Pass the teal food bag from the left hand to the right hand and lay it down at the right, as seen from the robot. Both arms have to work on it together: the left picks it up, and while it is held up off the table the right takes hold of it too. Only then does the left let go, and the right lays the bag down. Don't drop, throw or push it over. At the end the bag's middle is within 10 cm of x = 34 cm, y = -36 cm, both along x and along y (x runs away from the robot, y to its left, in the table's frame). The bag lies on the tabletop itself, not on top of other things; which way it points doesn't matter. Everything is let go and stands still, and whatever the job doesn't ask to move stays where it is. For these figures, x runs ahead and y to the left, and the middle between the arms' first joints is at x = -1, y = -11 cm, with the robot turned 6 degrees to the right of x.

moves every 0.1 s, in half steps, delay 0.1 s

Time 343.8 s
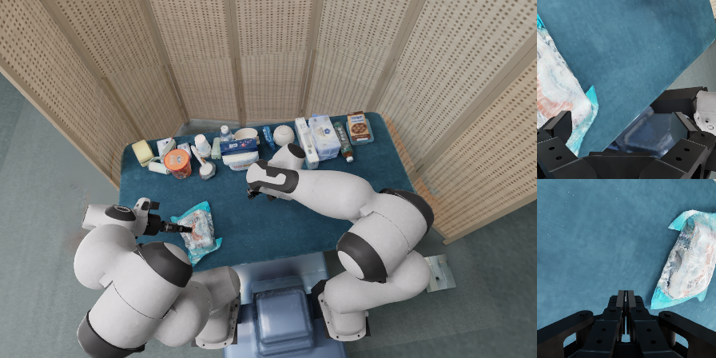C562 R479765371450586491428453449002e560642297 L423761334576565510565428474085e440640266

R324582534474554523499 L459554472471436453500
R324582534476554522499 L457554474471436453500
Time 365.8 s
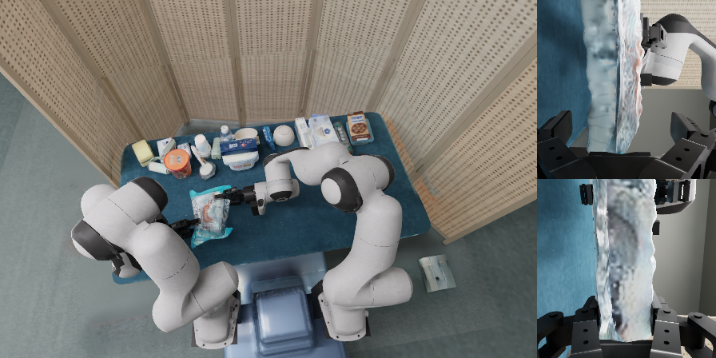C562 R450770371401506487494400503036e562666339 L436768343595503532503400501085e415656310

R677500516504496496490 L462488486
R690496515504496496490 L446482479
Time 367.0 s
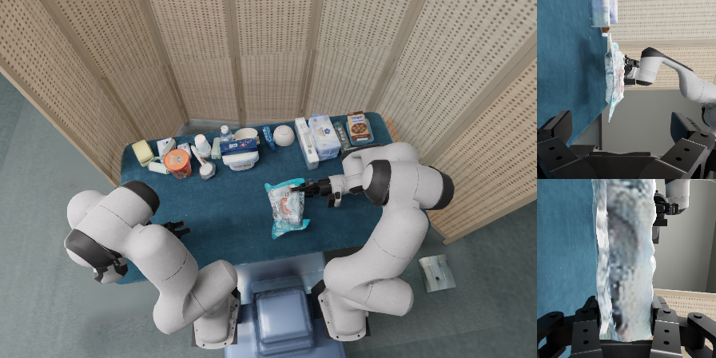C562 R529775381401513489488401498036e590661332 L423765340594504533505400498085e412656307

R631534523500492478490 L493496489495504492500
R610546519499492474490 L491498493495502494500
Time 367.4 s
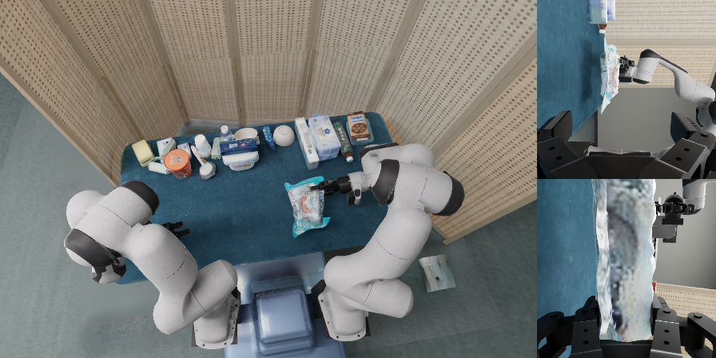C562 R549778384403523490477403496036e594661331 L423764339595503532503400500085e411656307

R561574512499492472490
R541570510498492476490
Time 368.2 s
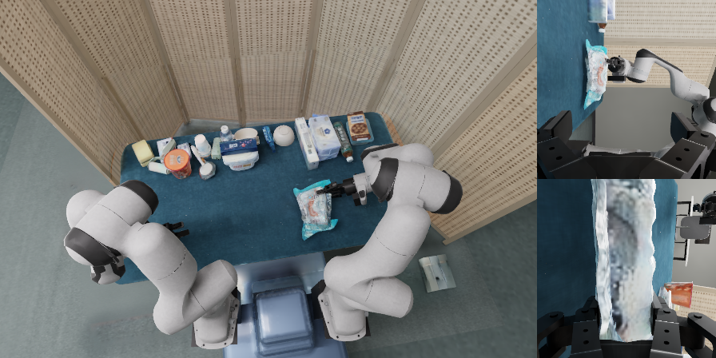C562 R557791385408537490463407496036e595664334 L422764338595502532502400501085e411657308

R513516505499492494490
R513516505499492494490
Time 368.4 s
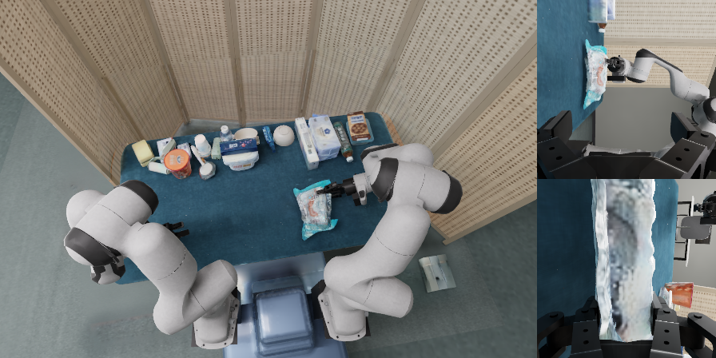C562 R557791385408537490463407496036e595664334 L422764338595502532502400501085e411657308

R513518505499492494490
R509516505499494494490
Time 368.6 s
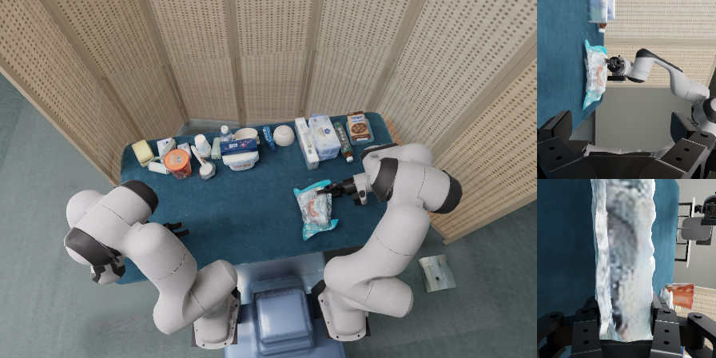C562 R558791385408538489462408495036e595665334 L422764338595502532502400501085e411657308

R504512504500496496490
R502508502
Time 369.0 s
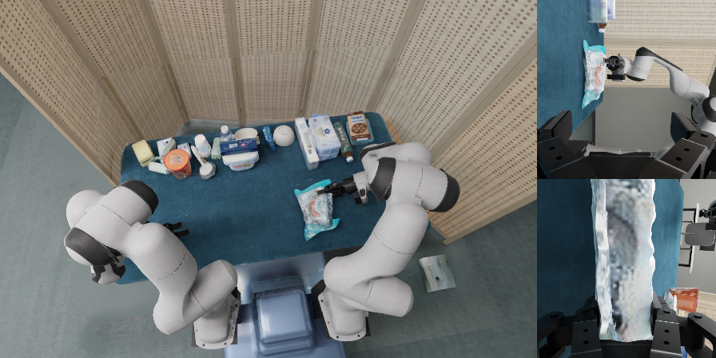C562 R558792386409539487461408494036e595665335 L422764338595502532502400501085e411657308

R502504500
R502504500
R502504500
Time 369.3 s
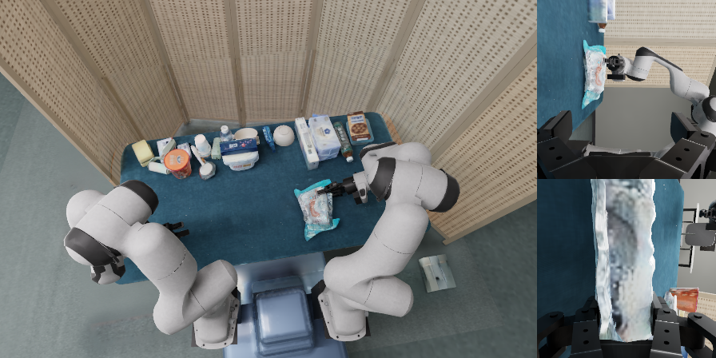C562 R558792386409539487461408494036e595665335 L422764338595502532502400501085e411657308

R502504498
R502504498
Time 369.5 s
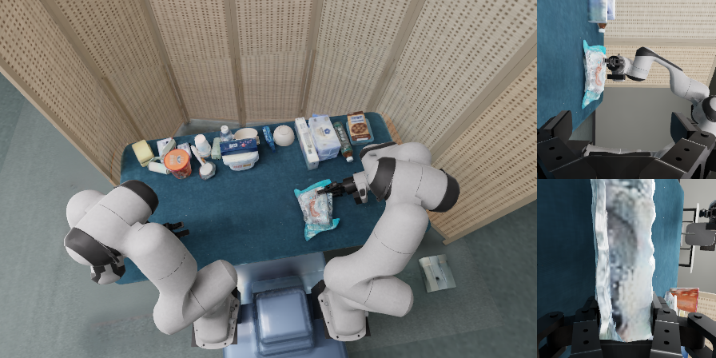C562 R558792386409539487461408494036e595665335 L422764338595502532502400500085e411657308

R502504498
R502504498
R502504498
R502504500
R506502499500500496532
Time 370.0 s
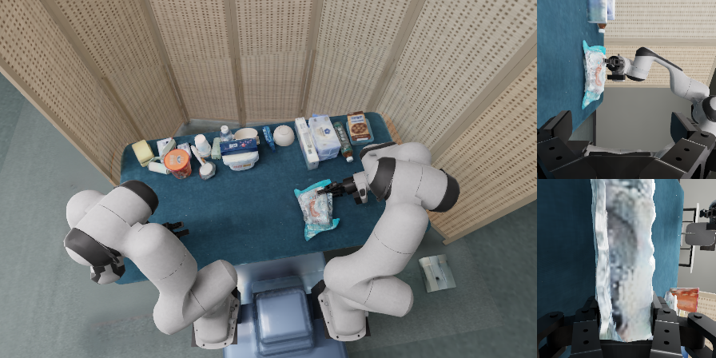C562 R558792386409539487461408494036e595665335 L422764339595502532502400500085e411657307

R510498501499500494532
R524500502501500486532
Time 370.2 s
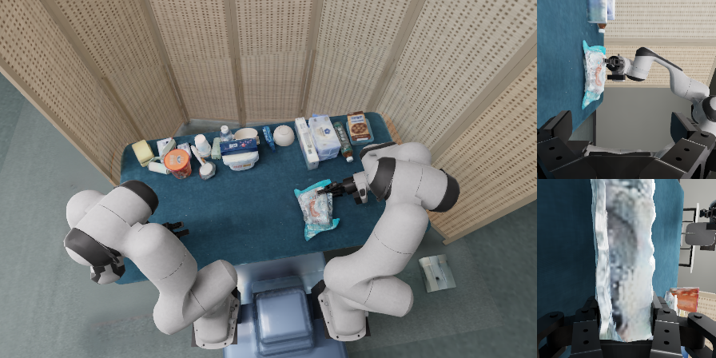C562 R558793386409540487461408495039e595665335 L422764339595502532502400500085e411657307

R537498504504500481526
R547486509504500480514
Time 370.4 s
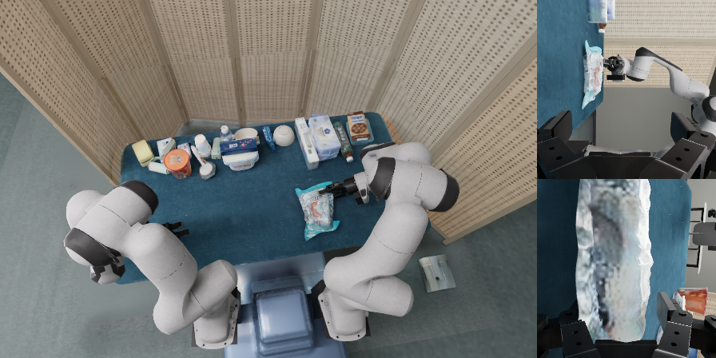C562 R561795386411544487457410495060e595665335 L422764338595502532502400500085e411657307

R558480512506500475500
R576462515505500473500
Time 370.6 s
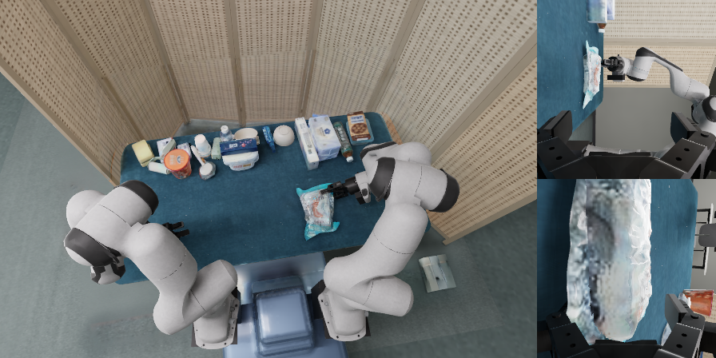C562 R563795386413547486454412494068e594665335 L422764338595502532502400500085e411657307

R582440514508502475500
R574406513506502481500
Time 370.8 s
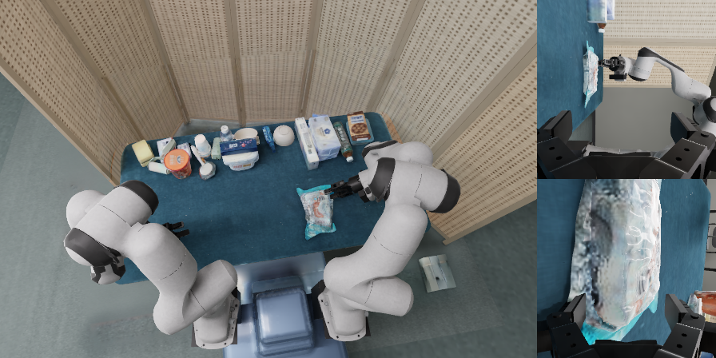C562 R569795387416553486447415494068e594663333 L422764338595502532502400500085e411657307

R555374509505502487500
R531372505503500494500
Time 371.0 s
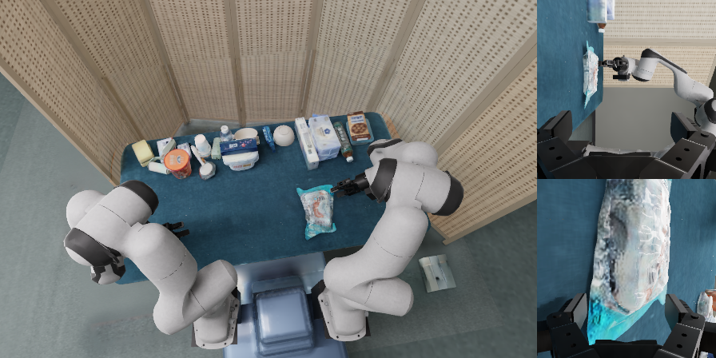C562 R577792388420558487442419493068e594661331 L422764338595502532502400500085e411657307

R512380499
R497410492
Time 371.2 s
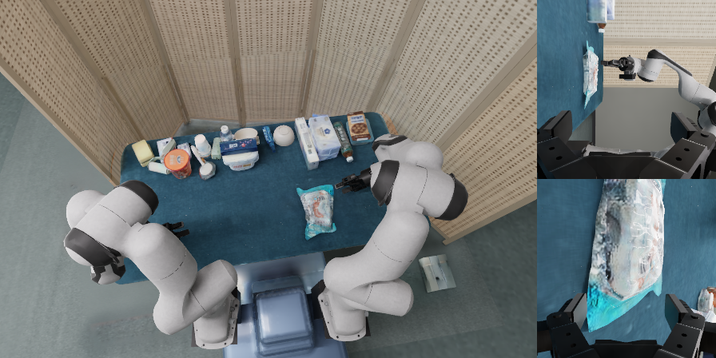C562 R581784390422561488439421492068e592657326 L422764338595502532502400500085e411657307

R489440487
R486458483
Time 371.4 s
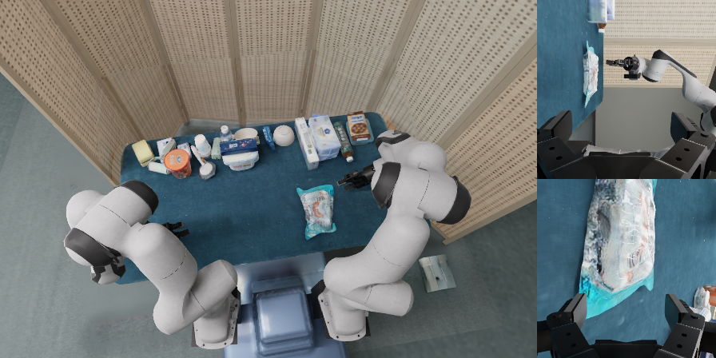C562 R582781391422562489439421492068e592656324 L422764338595502532502400500085e411657307

R484466481
R484466481
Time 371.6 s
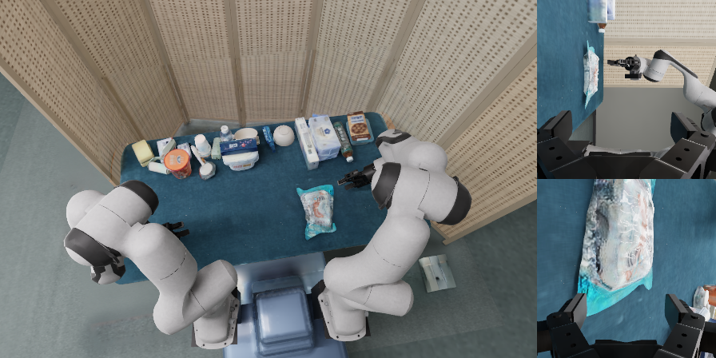C562 R582780391422562488439421492068e592655324 L422764338595502532502400500085e411657307

R484466483
R488470485
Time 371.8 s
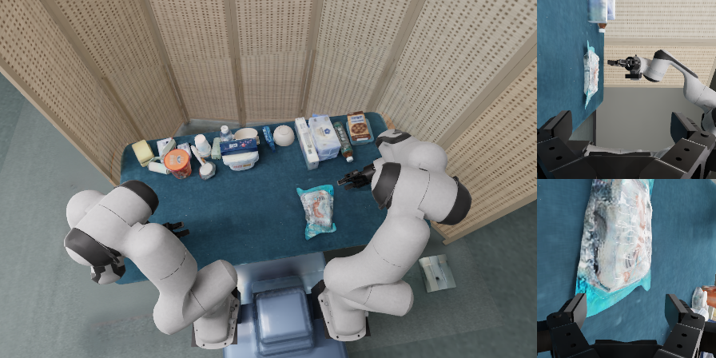C562 R581780390422561488440421492068e592655324 L422764338595502532502400500085e411657307

R493474489
R495480490
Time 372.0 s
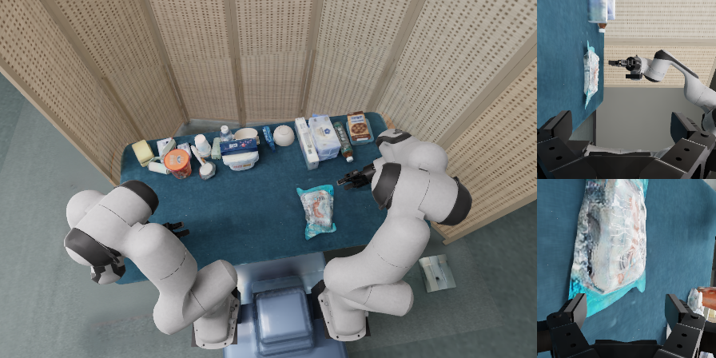C562 R580778389421560487441420492068e591654323 L422764338595502532502400500085e411657307

R495488494
R496496496
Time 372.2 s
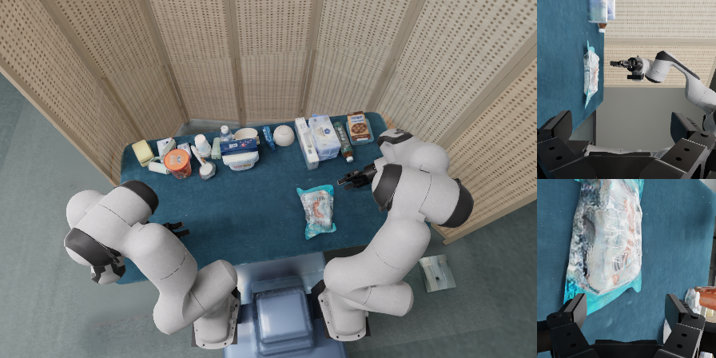C562 R580776389421559488441420492068e591654322 L422764338595502532502400500085e411657307

R496502500
R498506502
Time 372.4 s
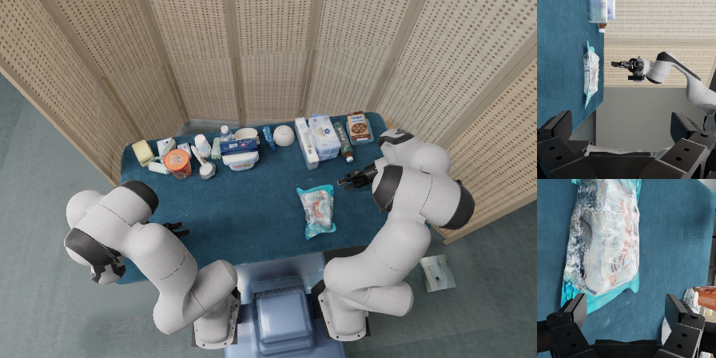C562 R580775388420559488441420492068e591653321 L422764338595502532502400500085e411657307

R500508504
R503508506
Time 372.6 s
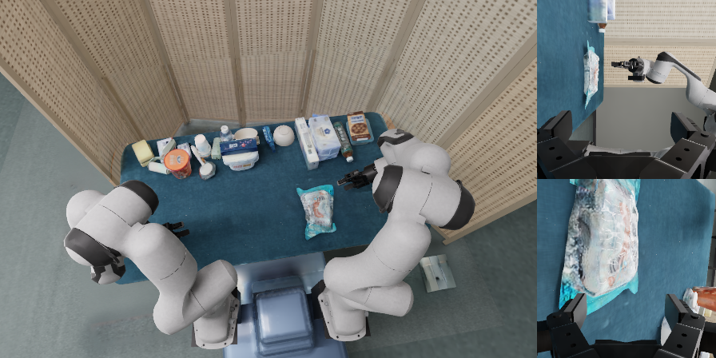C562 R579775388420559488441419492068e591653320 L422764338595502532502400500085e411657307

R503508506
R503508506
R503508506
R503508506
R503508506
R502506504
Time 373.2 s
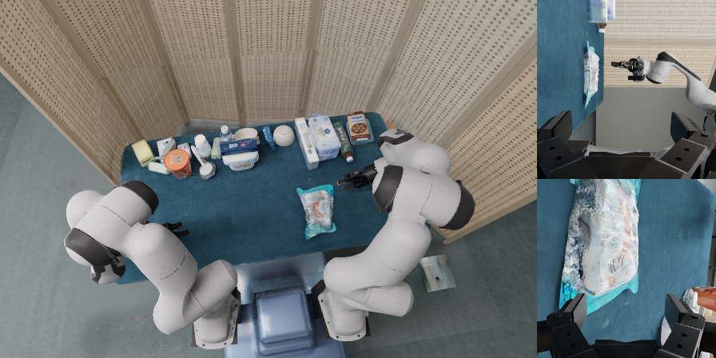C562 R580775388420559488441420492068e591653320 L422764338595502532502400500085e411657307

R500506504
R500504504
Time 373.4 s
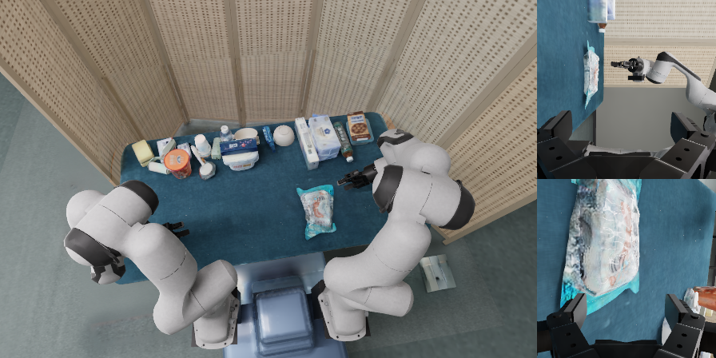C562 R580776388421560488441420492068e591653321 L422764338595502532502400500085e411657307

R500502504
R500500504
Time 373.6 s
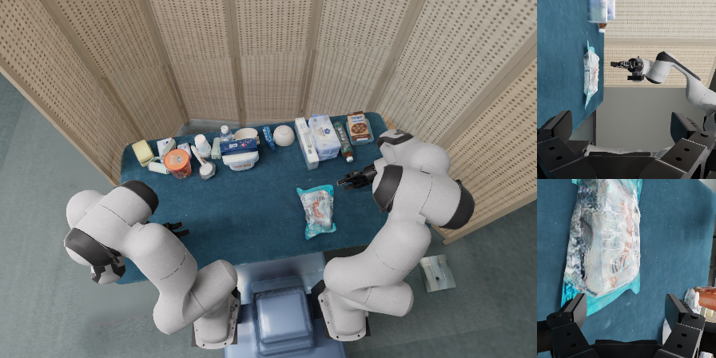C562 R579776388421560488441420492068e591653321 L422764338595502532502400500085e411657307

R503500506
R503498506
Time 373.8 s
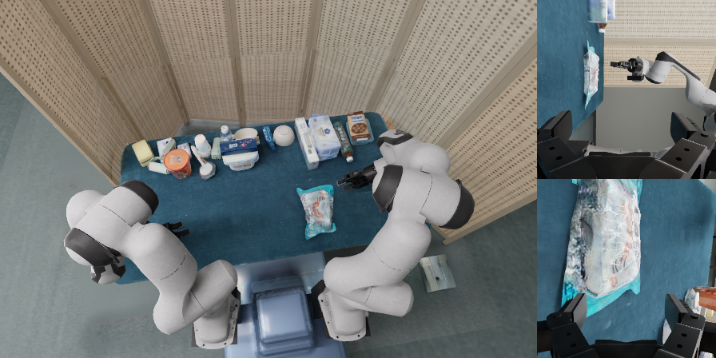C562 R580776388421560488441420492068e591653321 L422764338595502532502400500085e411657307

R500498504
hold
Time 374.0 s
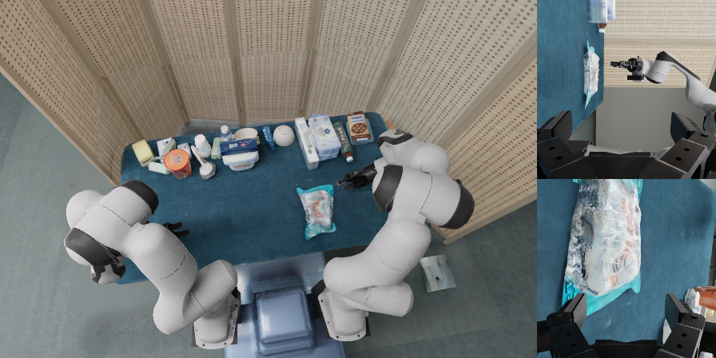C562 R580776389421560488441420492068e591653321 L422764338595502532502400500085e411657307

hold
hold
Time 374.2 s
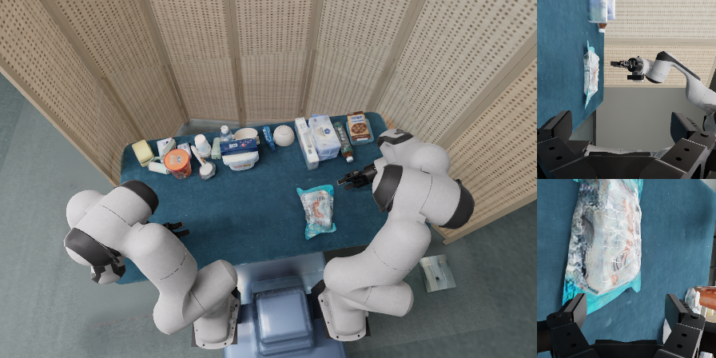C562 R580776389421560488441420492068e591653321 L422764338595502532502400500085e411657307

hold
hold
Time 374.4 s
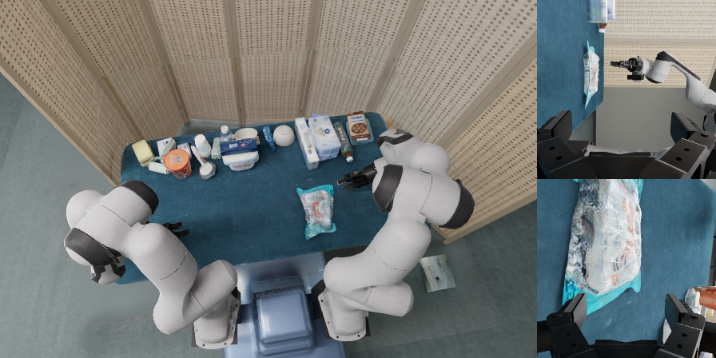C562 R580776389421560488441420492068e591653321 L422764338595502532502400500085e411657307

hold
hold
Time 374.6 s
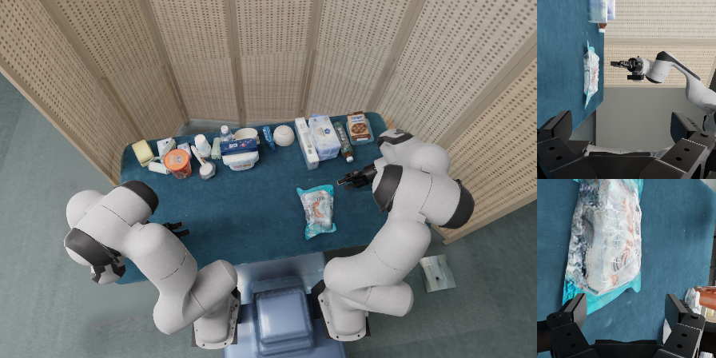C562 R580776389421560488441420492068e591653321 L422764338595502532502400500085e411657307

hold
hold
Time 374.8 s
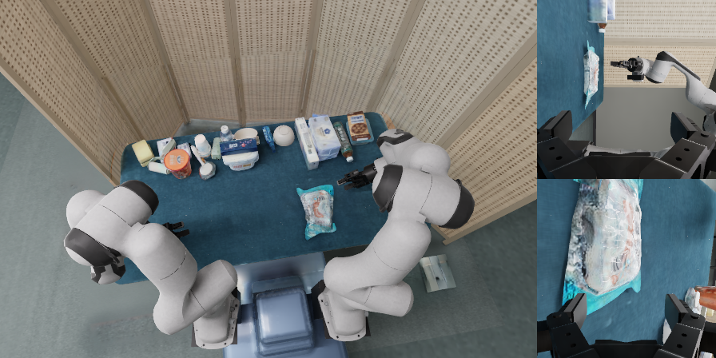C562 R580776389421560488441420492068e591653321 L422764338595502532502400500085e411657307

hold
hold
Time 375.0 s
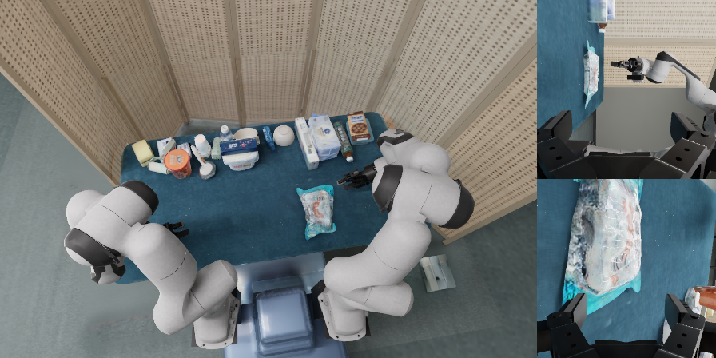C562 R580776389421560488441420492068e591653321 L422764338595502532502400500085e411657307

hold
hold
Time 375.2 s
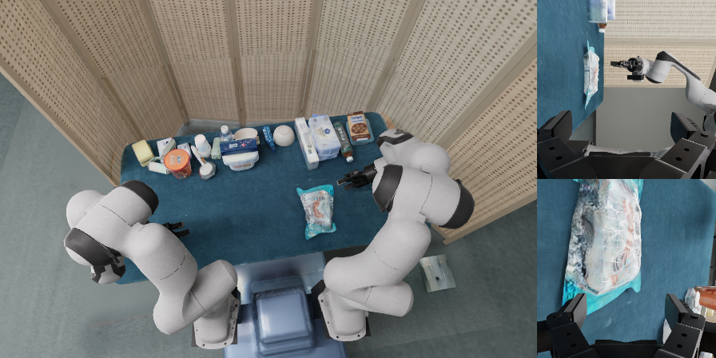C562 R580776389421560488441420492068e591653321 L422764338595502532502400500085e411657307

done
